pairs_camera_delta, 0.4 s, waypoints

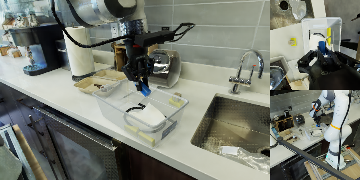R 26 -14 590, 16 93 33, -75 33 -57, 28. Camera 419, -6 -89 -45

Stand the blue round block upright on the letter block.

position x=+41 y=-44 z=+17 rotation rx=+20.7 ry=-8.1 rz=+13.9 grip=-28
